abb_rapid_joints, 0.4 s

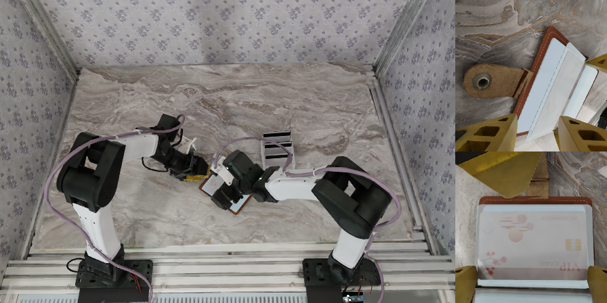R joints 50 100 46 -1 -2 -2, 253 3 24, 34 45 -82, 80 -60 0, 84. L joints -22 110 60 -30 44 -17, 282 75 35, -13 -68 -72, -8 -71 70, 29. Camera -166 -7 970, 50 0 -87, 0 -100 -1
T_ROB_R: MoveAbsJ [49.9,100.5,46.3,-1.1,-2.0,-2.2], vmax, fine, tool0;
T_ROB_R: g_MoveTo 84.2;
T_ROB_L: MoveAbsJ [-22.2,109.7,59.7,-30.4,43.7,-17.1], vmax, fine, tool0;
T_ROB_L: g_MoveTo 28.6;

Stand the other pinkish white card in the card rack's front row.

T_ROB_R: MoveAbsJ [49.8,99.7,45.6,-1.1,-2.2,-2.2], vmax, fine, tool0;
T_ROB_R: g_MoveTo 81.0;
T_ROB_L: MoveAbsJ [-25.8,108.3,55.8,-23.2,43.3,-22.3], vmax, fine, tool0;
T_ROB_L: g_MoveTo 27.6;
